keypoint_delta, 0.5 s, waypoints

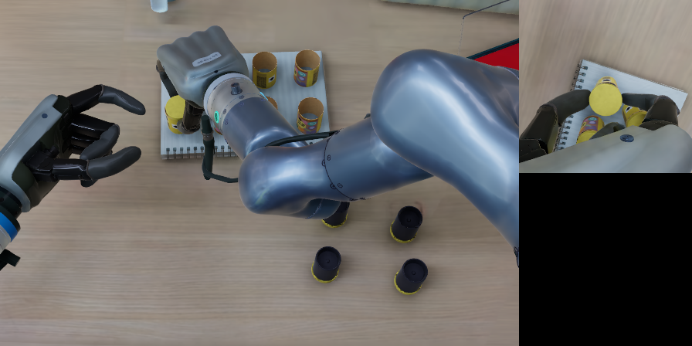R -88 829 449, -20 98 -8, -35 0 94, 29, tips 15 57 144, 12 121 144, 1 82 87, -17 76 79, -36 79 73. L -114 675 343, 93 -35 12, -1 29 96, 48, tips 12 44 143, 14 129 145, 21 79 98, 37 78 84, 54 84 80. Camera 879, 1 91 41, 100 -1 0

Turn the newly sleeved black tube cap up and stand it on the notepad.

R500507499509500484495499521t500498500i500502500 L500500500500502506500498493t500500500i500500500r500500500
